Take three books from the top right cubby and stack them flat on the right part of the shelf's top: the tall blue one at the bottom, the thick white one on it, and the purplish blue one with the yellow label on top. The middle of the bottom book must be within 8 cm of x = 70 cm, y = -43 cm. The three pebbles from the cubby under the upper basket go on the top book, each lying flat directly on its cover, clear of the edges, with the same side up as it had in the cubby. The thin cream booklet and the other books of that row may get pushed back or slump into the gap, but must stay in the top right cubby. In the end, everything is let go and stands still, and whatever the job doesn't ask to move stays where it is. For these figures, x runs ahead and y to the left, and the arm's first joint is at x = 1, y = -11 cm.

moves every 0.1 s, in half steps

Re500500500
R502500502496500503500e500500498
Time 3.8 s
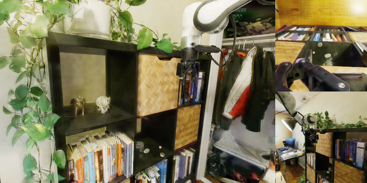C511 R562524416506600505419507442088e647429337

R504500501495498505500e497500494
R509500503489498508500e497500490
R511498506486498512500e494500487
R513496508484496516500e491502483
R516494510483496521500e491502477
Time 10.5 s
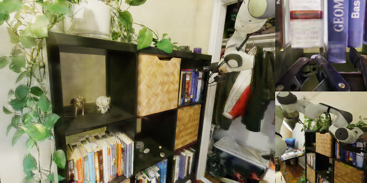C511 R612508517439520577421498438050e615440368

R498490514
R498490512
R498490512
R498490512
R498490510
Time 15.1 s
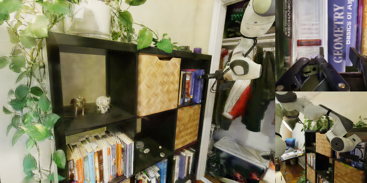C511 R617520510440520578421499439050e620439369

R496524517
R498518514
R500512514
R500508514
R500508514
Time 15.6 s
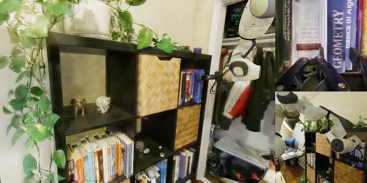C511 R617522510440520578421499439050e618440370

R500508514
R500508512
R499506510
R499504506
R499500504
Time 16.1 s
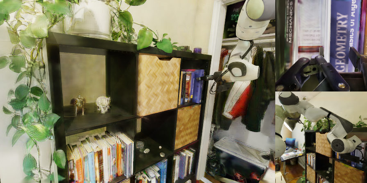C511 R617523511441521578420501440050e616441371

hold
hold
hold
hold
hold
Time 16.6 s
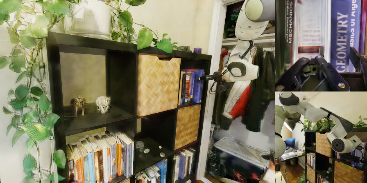C511 R617523512441521578420500440050e616442371

hold
R500498498500500500460
R500498498500500500460
R500498498500500500460
R500498498500500500465
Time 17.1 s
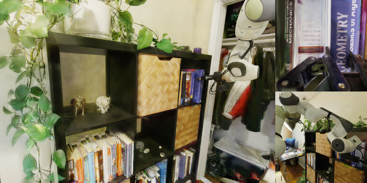C511 R617523512441521578420500440030e616442371

R500498498500500500470
R500498498500500500470
R504480497495500497470
R508460497491500495490
R511434494482502489490
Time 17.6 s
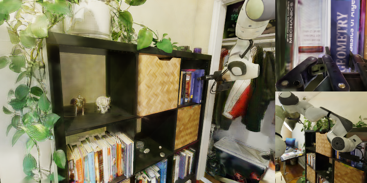C511 R618522511442525577420500440030e616441369

R516410496477504483490
R517398493475504480490
R517398493472504478490
R517408493470504478490
R519416493470504476490
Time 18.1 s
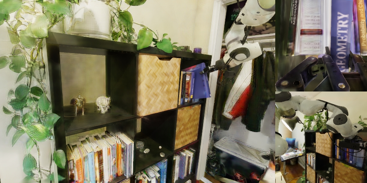C511 R620511507447549569420499440030e616437359

R518426495470504472490
R518432495469506470490
R517434491469506470490
R516436485467504470490
R524436474469504470490
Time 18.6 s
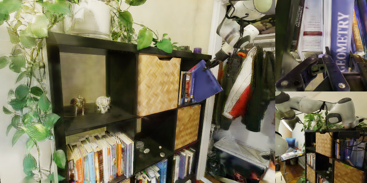C511 R623506503458572555420499440030e611439357

R534434469470504472490
R548432456476504475490
R555432447481504479490
R551436452485504482490
R551436448486504490490
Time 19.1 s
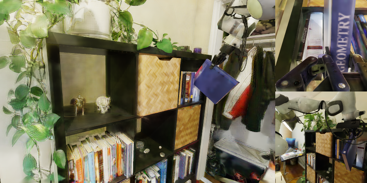C511 R632502492469586541419499441030e606442355

R550434444488504498490
R541436451490502501490
R545428451488504512490
R547424451485506522490
R535430464487506522490
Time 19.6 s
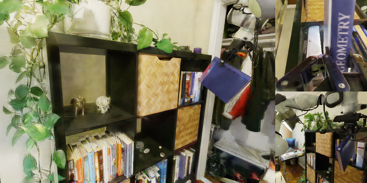C511 R641497481466588532418489444030e607441354

R539426466486506528490
R545420465485506533490
R536428472488504526490
R542420469486504530490
R543414465483506535490
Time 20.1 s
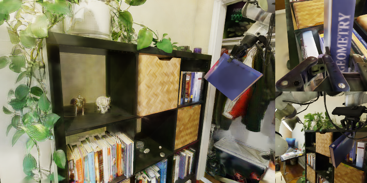C511 R649491473453585525419470449030e616436356

R541404464480506541490
R543394465478508546490
R537384478481510547490
R532376487481510549490
R520368499483510549490
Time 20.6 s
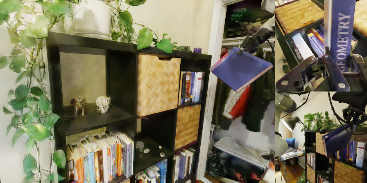C511 R657480467436574518426446460030e631432358

R511362506483510551490
R506356513483512551490
R501350518484512553490
R499346518484512555490
R499346518486512557490
